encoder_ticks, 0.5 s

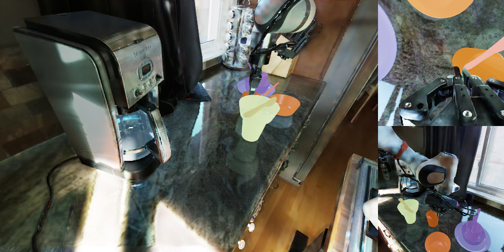R joints -23 7 6 -125 6 128 -51, 508 -134 82, -6 11 -99, -49 86 13, 3. Camera 256 535 420, 52 -60 -61, -75 -66 1
1791,2130,2115,622,2117,3509,1469,3

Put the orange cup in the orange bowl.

1794,2142,2113,638,2116,3499,1472,0
